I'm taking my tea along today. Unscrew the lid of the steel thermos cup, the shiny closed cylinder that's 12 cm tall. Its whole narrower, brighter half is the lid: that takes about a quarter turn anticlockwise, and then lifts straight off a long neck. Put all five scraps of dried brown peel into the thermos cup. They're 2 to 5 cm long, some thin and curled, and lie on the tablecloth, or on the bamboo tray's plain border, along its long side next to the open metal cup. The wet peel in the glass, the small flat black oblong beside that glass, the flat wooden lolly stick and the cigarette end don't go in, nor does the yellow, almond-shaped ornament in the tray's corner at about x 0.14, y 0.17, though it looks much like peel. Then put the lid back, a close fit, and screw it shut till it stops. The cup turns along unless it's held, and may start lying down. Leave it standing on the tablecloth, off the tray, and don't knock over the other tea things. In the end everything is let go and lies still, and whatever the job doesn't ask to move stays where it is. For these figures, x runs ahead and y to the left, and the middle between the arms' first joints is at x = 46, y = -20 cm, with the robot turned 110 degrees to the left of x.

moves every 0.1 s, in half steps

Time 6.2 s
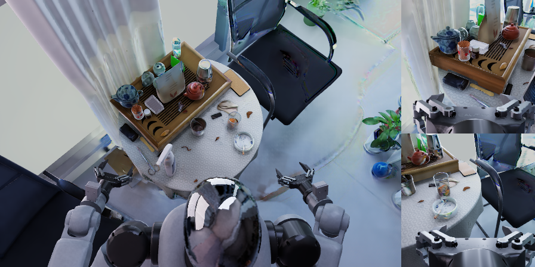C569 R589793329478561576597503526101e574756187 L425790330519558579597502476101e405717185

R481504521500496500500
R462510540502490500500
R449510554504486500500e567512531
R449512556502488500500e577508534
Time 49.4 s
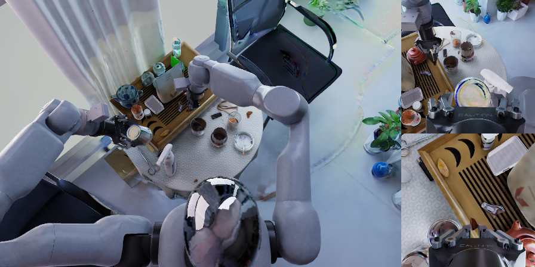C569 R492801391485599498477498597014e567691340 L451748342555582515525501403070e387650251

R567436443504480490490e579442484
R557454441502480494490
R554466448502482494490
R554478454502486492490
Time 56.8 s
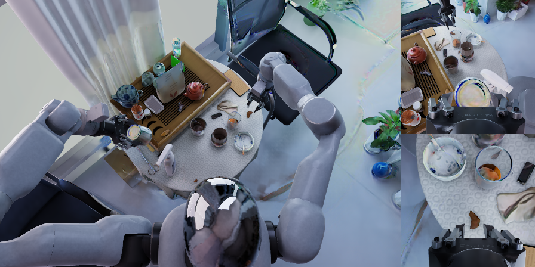C569 R561820399488598486422500563035e594704335 L451748342555582515525501403070e387650251

hold
hold
R494518500
R488536499
R490542494
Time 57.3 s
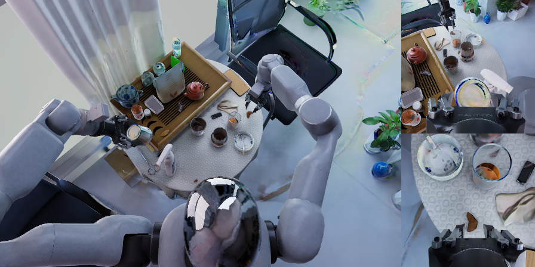C569 R559824400488598487422499563035e592706335 L451748342555582515525501403070e387650251

R498534494
R502520496
R500512498
R502504500500500498465e504512496
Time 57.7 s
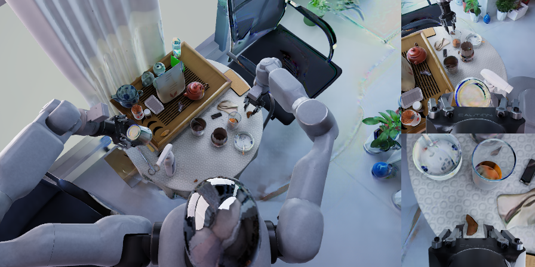C569 R559828399488598486422500563030e591708335 L451748342555582515525501403070e387650251

R504502500500500498465e506510496
R498500500500502502475
R500500498500500500479
R502500498500500500479
R502500498500500500479
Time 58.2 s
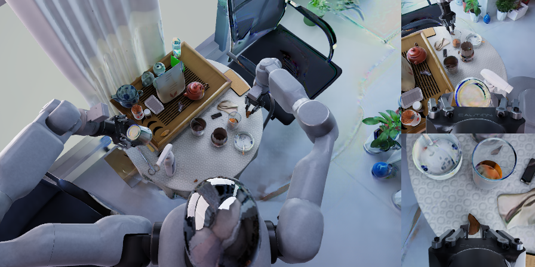C569 R559828399488598487422499563021e592709335 L451748342555582515525501403070e387650251

R502482500
R500462500
R486424509504504500490
R473400515508506498490
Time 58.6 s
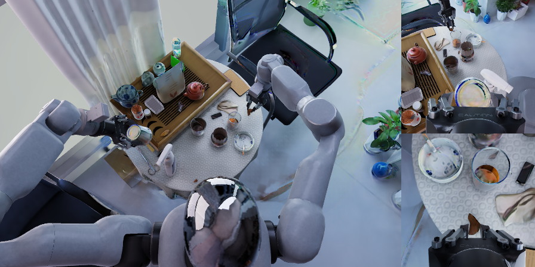C569 R559818400489599488424500565021e596704334 L451748342555582515525501403070e387650251

R460390500510508498490
R449396478510508498490e545438476
R448424456506504498490e541454476
R446448447504502500490
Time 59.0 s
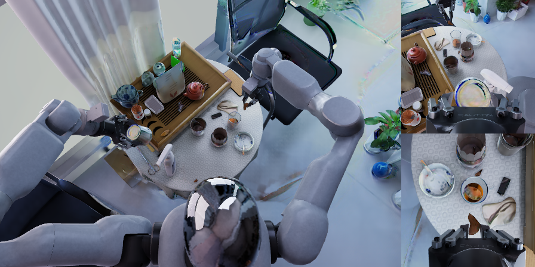C569 R551801395491599495429497570021e603692330 L451748342555582515525501403070e387650251

R453460444504502498490
R470474467
R466482462502500498490
R464486452504502496490
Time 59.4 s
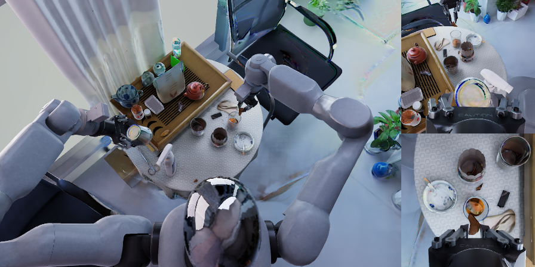C569 R545796387493600497430497572021e606688328 L451748342555582515525501403070e387650251

R451482438504500498490
R470488459
R468492460502500498490
R460494454
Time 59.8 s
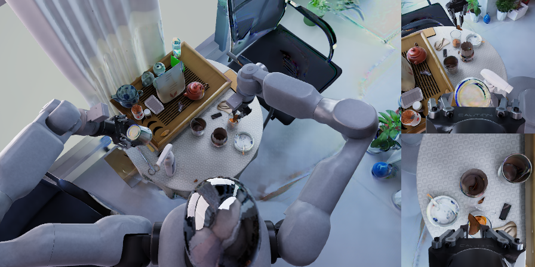C569 R538795378495600499432497573021e606685327 L451748342555582515525501403070e387650251

R449494442502498498490
R464496460
R465496472500498498490
R467498480500500496490
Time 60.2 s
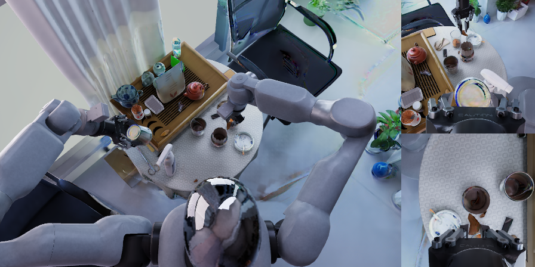C569 R531795371497600500432498573021e604684328 L451748342555582515525501403070e387650251

R465498478
R475498483500500498490
R479498487
R480500489
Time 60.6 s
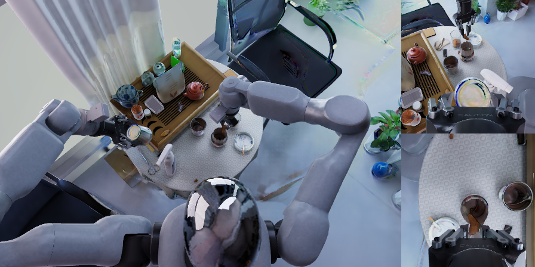C569 R527795368498600500432499573021e601683329 L451748342555582515525501403070e387650251

R484500491
R486500491500500500490
R486500491
R484500491500500498490
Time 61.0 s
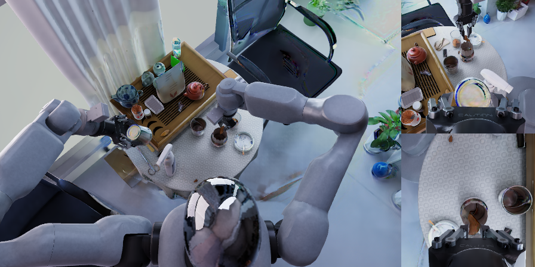C569 R525795366499600500432500573021e600683330 L451748342555582515525501403070e387650251

R484500491
R488500493
R496500496
R496500496
R496500498
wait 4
